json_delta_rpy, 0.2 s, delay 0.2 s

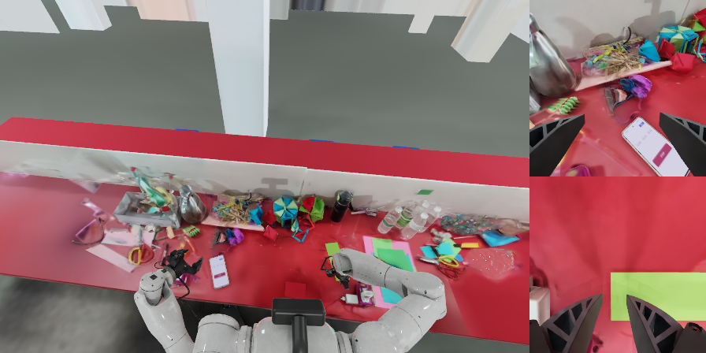R 350 -316 31, 3 -18 -98, 99 14 0, 26. L 360 421 225, 76 -29 -58, -38 -92 -3, 90. Camera -61 77 1279, 66 2 -75, 4 -100 1

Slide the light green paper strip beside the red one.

{"right": {"position": {"x": -0.3, "y": -0.2, "z": -3.4}, "grip": 0.30}}
